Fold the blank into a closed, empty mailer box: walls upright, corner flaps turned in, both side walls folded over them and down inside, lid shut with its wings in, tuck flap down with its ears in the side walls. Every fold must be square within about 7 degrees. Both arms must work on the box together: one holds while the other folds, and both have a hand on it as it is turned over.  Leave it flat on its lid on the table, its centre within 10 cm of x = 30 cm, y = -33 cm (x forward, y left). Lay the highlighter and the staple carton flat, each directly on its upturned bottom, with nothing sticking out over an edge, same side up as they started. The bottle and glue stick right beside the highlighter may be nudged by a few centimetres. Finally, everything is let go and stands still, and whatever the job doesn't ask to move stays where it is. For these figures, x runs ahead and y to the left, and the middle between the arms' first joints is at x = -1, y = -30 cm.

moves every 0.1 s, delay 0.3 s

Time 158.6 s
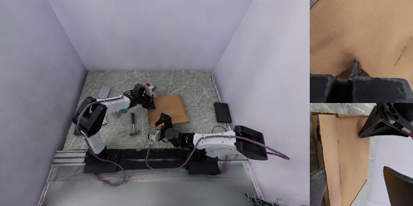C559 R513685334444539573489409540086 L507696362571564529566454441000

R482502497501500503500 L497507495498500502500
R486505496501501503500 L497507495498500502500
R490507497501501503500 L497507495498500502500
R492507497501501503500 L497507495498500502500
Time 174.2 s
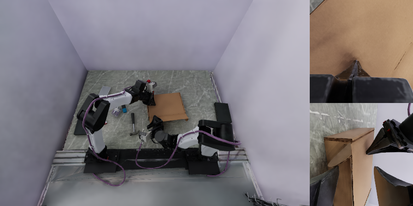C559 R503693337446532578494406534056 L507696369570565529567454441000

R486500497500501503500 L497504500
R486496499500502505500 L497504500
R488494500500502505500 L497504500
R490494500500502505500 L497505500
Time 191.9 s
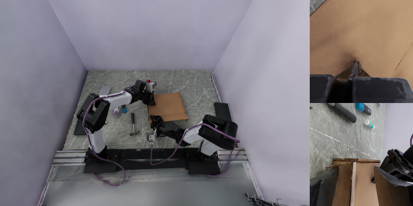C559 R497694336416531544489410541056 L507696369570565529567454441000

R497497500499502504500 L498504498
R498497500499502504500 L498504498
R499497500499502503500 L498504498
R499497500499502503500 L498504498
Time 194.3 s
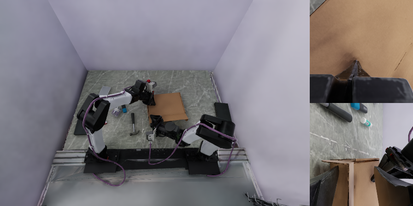C559 R497694337417528548494410542056 L507696369570565529567454441000

L498504498
L498504497
L498504497
L498504498
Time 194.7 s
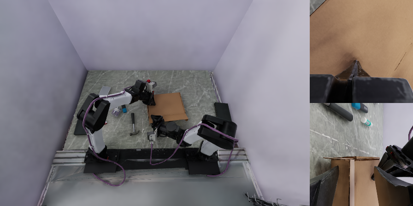C559 R498693336416527547494410542056 L507696369570565529567454441000

L498504498
L496493497
L494482497
L487476492498498501500
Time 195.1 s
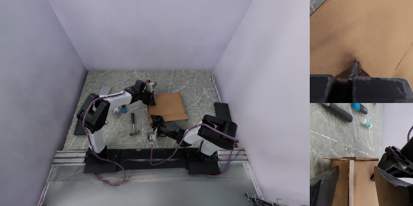C559 R498693336416527546493409542056 L507696369570565529567454441000

L481471486498498499500
L473471476498497496500
L469471468499497492500
L478471471501498490500
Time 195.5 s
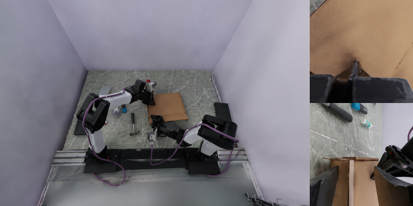C559 R498693336416527546493409542056 L504696369568568529569455444000

L481470472501499487500
L484471473502499485500
L488471477502500485500
L490469476504499483500
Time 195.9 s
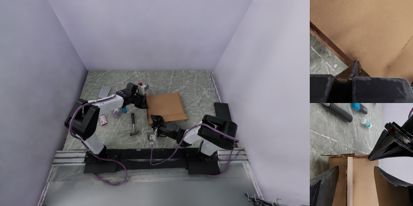C559 R498693336416527546493409542056 L492696360566569531573453450000

L492467476505499482500
L500478469505500484500
L508486467505502486500
L520492470506504488500
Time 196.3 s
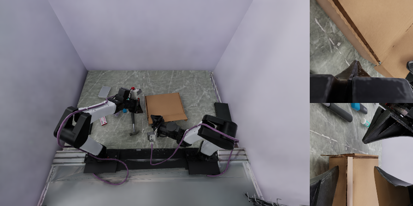C559 R498693336416527546493409542056 L484696353567567532573448455000

L525495472506504489500
L524489482507503490500
L525485491508502490500
L525482499509500490500
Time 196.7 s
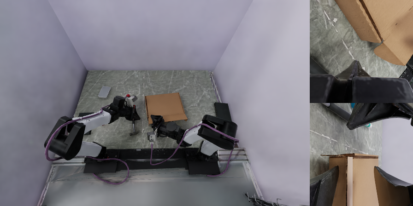C559 R498693336416527546493409542056 L481701341570564532571444457000

L524482500508501491500
L525484501506501492500
L524484505505501492500
L523485505505501492500
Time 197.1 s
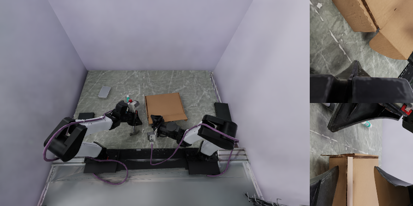C559 R498693336416527546493409542056 L485705335571563532570444456000

L523484506505501492500
L521480506505501492500
L521480505504501492500
L522478505504501492500
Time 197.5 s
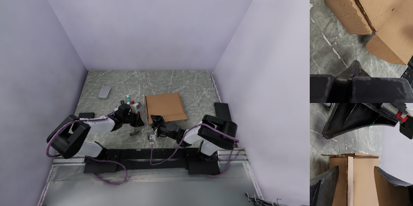C559 R498693336416528546493409542056 L488706335571562533570444455000

L521478505504502492500
L520477506505502492500
L519475507505502492500
L519474508505502492500
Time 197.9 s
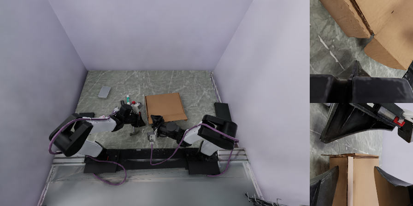C559 R498693336416528546493409542056 L490707335571562533570444456000

L520474507505502492500
L519474508505502492500
L519474507505502492500
L518474507505502491500
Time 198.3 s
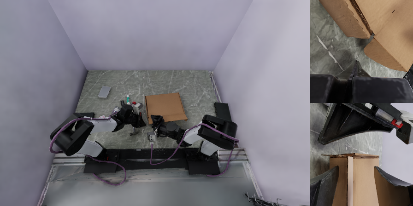C559 R498693336416528546493409542056 L490708335570563533570444456000

L518474507505503491500
L516475506505503492500
L512480504504503494500
L507487500502502495500
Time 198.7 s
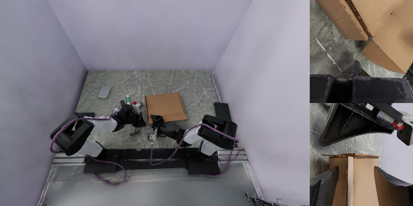C559 R498693336416528546493409542056 L492707335571562534570444456000

L504492498501502497500
L501497498
L499500498
L499502498
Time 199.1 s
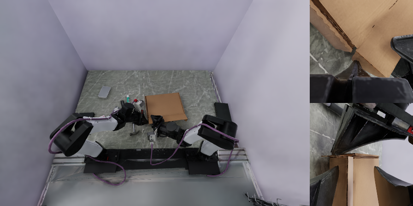C559 R498693336416528546493409542056 L495702337575556535566442453000

L498502499
L498502499
L498503499
L498503499
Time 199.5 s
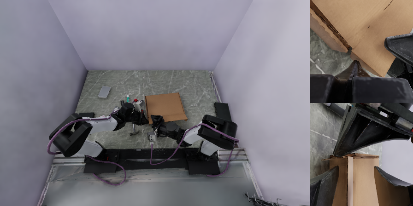C559 R498693336416528546493409542056 L495701337576555534565441452000

L498503499
L498503499
L498503499
L498503499
L499503499
L499503498
L499503498
L498503499
L498502499
L499502499
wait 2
L496501500
L494501499
L491501499
L490500499
L492499500
L495499500
L497499499
L498499500
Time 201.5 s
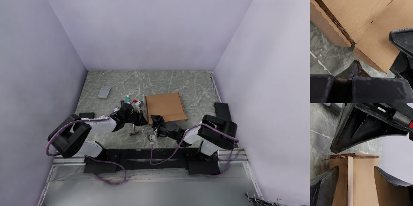C559 R498693336416528546493409542056 L493702336575556535565441452000

L498499500
hold
hold
hold
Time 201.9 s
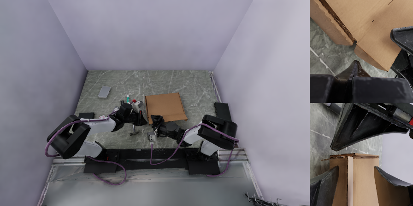C559 R498693336416528546493409542056 L493702336576556534565441452000

hold
hold
R497500499
R494500499
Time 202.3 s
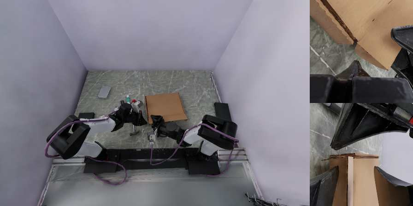C559 R498693336416528546493409542056 L493702336576556534565441452000

R491500499
R489500499
R489498500
R490496501
R492496502
R493497502
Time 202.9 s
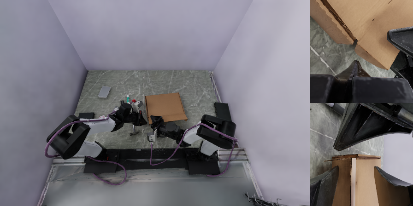C559 R497695336416529545492410542056 L493702336576556533565441452000

R493497501
R493496502
R493496502
R493496502
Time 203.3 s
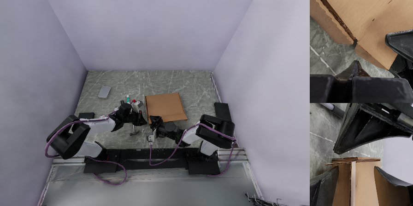C559 R496695336416529545492410542056 L493702336576556533565441452000

R494496502
R496497501
R498498502
hold
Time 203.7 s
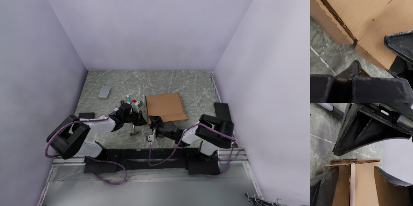C559 R495694336416528545492410542056 L493702336576556533565441452000

hold
hold
hold
hold
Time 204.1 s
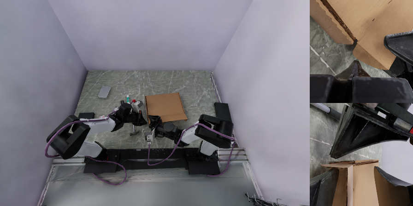C559 R495694336416528546493409542056 L493702336576556533565441452000

R504500500 L493497513
R508500501 L487494526501499500500
R511500501 L483493537
R514500500 L485495538
R513499499 L491503534498504502500
R509496498 L496507532497505502500
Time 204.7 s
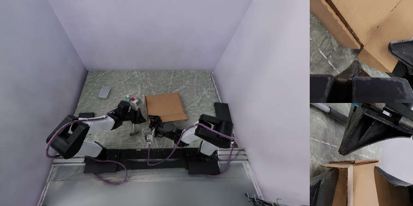C559 R495694336416528547493409542056 L489698344575554539566441453000

R505495497 L500508531497505501500
R504497497 L501508527497505501500
R504498497 L501507519497504501500
R503497498 L505506511497504500500
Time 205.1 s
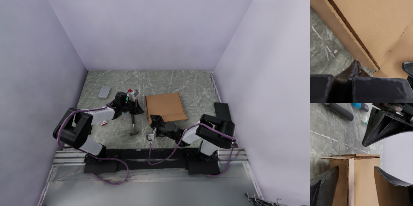C559 R497694337417529548493410542056 L486697356574554539567442453000

R501497499 L510506506497504500500
R500497500 L510508501497503500500
L509508498497503500500
L508508495497503500500
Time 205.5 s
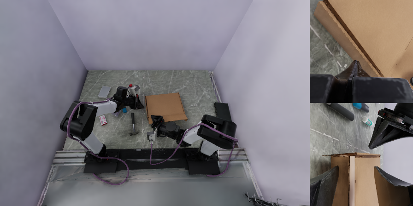C559 R498694336416528547493410543056 L486697364575554538567443452000

L508507496497502500500
L509507496497502500500
L510506496497502500500
L510505496498502500500
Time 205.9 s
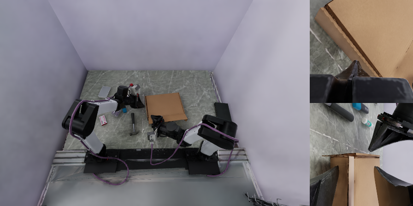C559 R498694336416528546493410542056 L487698366575555538566442452000

L508505497
L503506496
L500506496
L498506496
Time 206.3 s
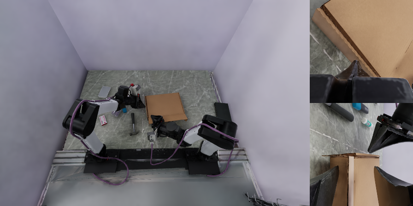C559 R498694336416528546493410542056 L488698365575555537566442452000

L496506495497501500500
L494506494497501500500
L492507493497502500500
L495507492497502501500
L498506491498503501500
L500506490498503501500
L500505491498503500500
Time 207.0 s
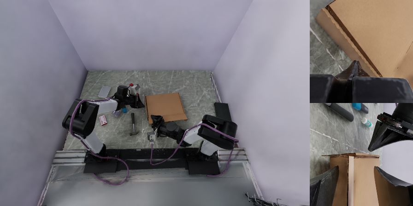C559 R498694336416528546493410542056 L487698366575555538566442452000

L500505491498502500500
L500505491497502500500
L500505492497502500500
L500504493
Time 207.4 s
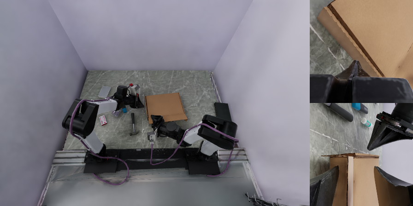C559 R498694336416528546493409542056 L486698366575555537566443452000

L500503495
L500502497
hold
hold
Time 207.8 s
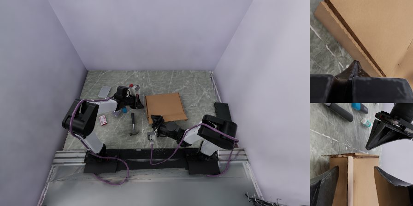C559 R498694336416528546493409542056 L486699364575556535565442452000

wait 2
R503497492 L499485500501500500540
R506494485 L497470500501500500540
R507492481 L496459501501500500540
R509492476 L502450510502500500513
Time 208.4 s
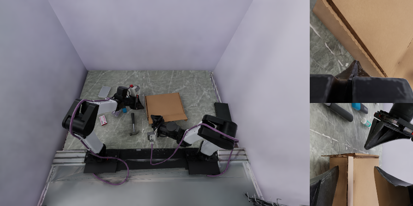C559 R498694336416528546493409542056 L486699364575556534565441452003

R513497474497502496500 L508450518502501501509
R515497479494504495500 L518468524500502503500
R515494487492507495500 L526486526498504504500
R514496496490509493500 L529504527497504506500
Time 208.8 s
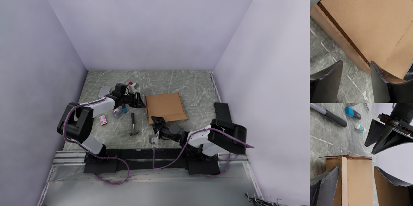C559 R499687330413522544496408539056 L486689364576556535565442452048

R511499500488509492500 L531515527495504507500
R508497502487509492500 L530514529496503508500
R508498502486509493500 L530507532499502507500
R510501504484510493500 L531505534500502507500
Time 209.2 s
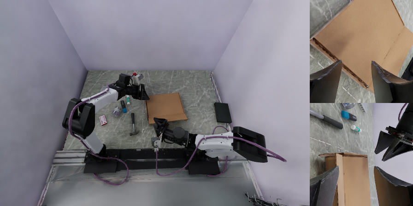C559 R503679326414522546500409542056 L494682373577557530563442448049

R512505506482511494500 L531507533500503507500
R512507508481511495500 L530509532499502508500
R515509511480513496500 L530512532499503508500
R516510514479514497500 L530513530498503509500
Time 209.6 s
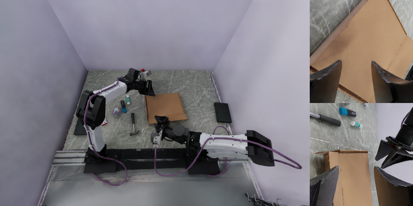C559 R504675326417527549502414551056 L503682382576559527563444446049

R514509511481512498500 L526513526498503508500
R514509512479512499500 L518525516498501508500
R514509511477512500500 L510537506497500507500
R514508512475513500500 L504545500497499506500
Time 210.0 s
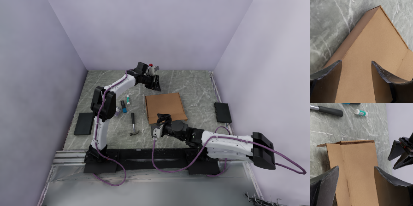C559 R508675330423536553508423563056 L514683393575562525562447442049

R512508510476512500500 L503546501499499504500
R509511505478509499500 L503543501500499503500
R510515504478509499500 L504536502502499502500
R510514504478509499500 L506527503503499501500
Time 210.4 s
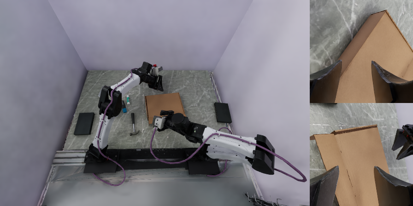C559 R513675336430543557519434573056 L517689395573565521563448443049

R509511505480509499500 L507522502504499501500
R505508501484506499500 L507516503504499501500
R503508499486504499500 L506511505504499501500
R504509499487504499500 L505508506504498501500
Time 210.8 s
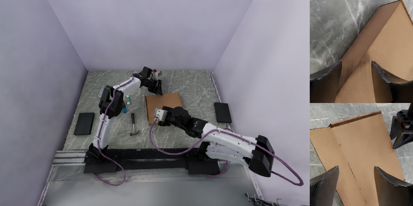C559 R516676340435552556528448580056 L516698393572567519564448444049

R505507502486505499500 L505508505503498501500
R505506503486506500500 L504508504502498502500
R504506503486505500500 L504508503502498502500
R502506500489504499500 L503508503
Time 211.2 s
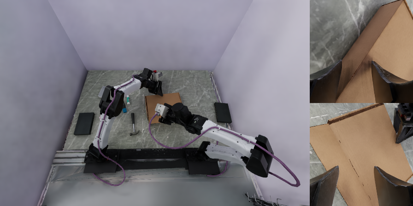C559 R519677342438557554534457584056 L517699393572566520564448443049

R501506497491502499500 L502508502
R499505495493500498500 L500508501
R498504496494500499500 L499508500
R498503497495500499500 L498509499
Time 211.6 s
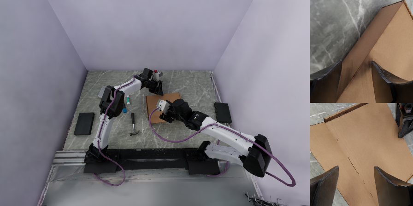C559 R520678344440560553539463585056 L518699394572566523564450442049

R498502498496500499500 L499508498
R499502499497500499500 L499508498
R500502499 L498508498
R501502499 L498508498
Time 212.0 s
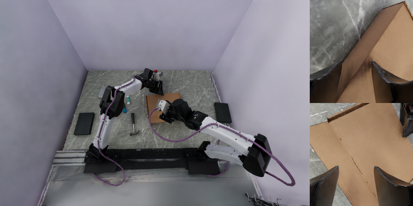C559 R520678343440562551538466586056 L518699394572566524564450442049

L498507498
L498507498
L498507498
L498507498
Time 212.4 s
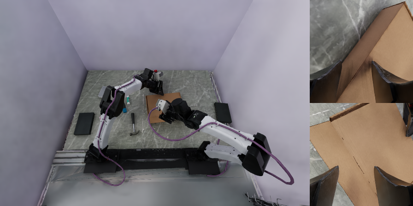C559 R520679342441564550538468587056 L518699394572565524565450442049

R501505500500501500460 L498507498
R502511499500501500460 L498508498
R503517498500501499460 L498507498
R504522497501502499482 L498507498
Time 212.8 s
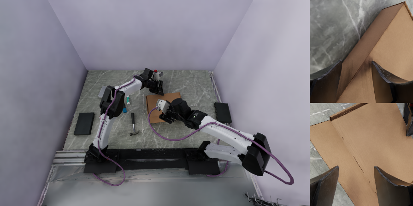C559 R520679342441564550538468587051 L518699394572565524565450442049

R505526497501502499488 L498507498
R503525497 L498508498
R503524496502502500500 L498507498
R502524495503502501500 L498507498
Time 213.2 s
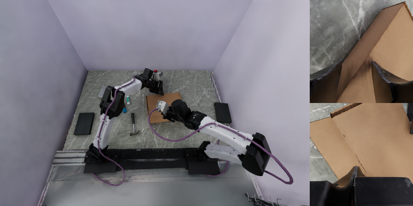C559 R521683342442565549538469587000 L518699394572565524565450442049

R501523493503502501500 L498507498
R501521493503502501500 L498507498
R500516496503502501500 L498507498
R500514499504502501500 L498507498
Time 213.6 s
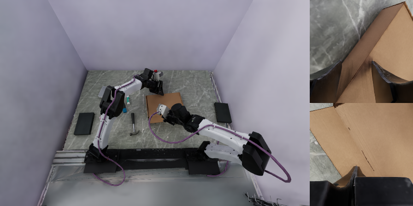C559 R522691339442566548538470587000 L518699394572565524565450442050

R501515500503502501500 L498507498
R501516500503502500500 L498507498
R502516501503502500500 L498508498
R501514502503501500500 L498507498
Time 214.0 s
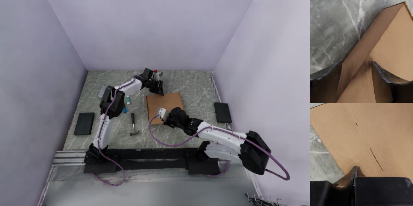C559 R522695337442565549539469587000 L518699394572565524565450442050

R501514504503501500500 L498507498
R501513505 L498507498
R501514506 L500508496
R502514507 L502508493
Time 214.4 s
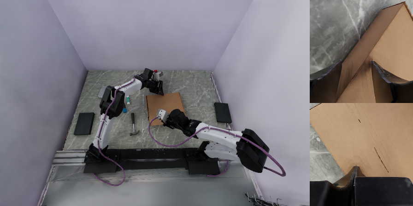C559 R522699337442565549539469587000 L518699394572565524565450442050

R502513509 L503507491
R501512510 L504508489
R500510511503499500500 L504508486498501502500
R500509512503498500500 L505508484498501503500
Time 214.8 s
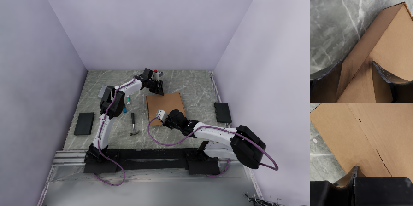C559 R521702339443565550540469586000 L519699395572565524564450442050

R500506509503498500500 L504508483497501504500
R498503509504498501500 L503508481497502504500
R497499509504497501500 L502509479496502505500
R497499509504497501500 L501509478496502505500
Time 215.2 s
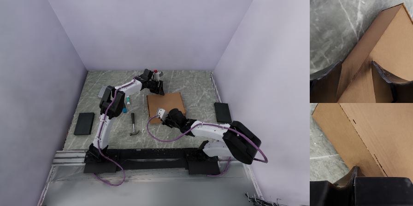C559 R522706342444566550542470586000 L520699395574563526564449442050

R497498511504498500500 L501509476495502505500
R495496512505498501500 L501509474495502505500
R494495513505497501500 L501509472494503505500
R495494511505497501500 L501510472493503505500
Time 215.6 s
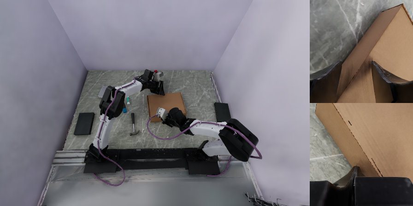C559 R522707344444566550542470586000 L520699395574562527564450442050

R496494508505497501500 L501510473493504505500
R496494506505497501500 L500510473492504505500
R496494505504498501500 L500510473492504505500
R496495505504498501500 L500510473492504505500
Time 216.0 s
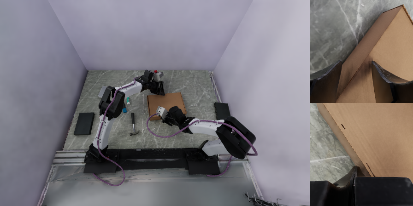C559 R522708346444566550542470586000 L520699395573562530565451442050

R497495505504498501500 L500510473492504505500
R497495505504498501500 L500510473492504505500
R497494505504499501500 L500510473492504505500
R497495504504500501500 L500510473492504505500
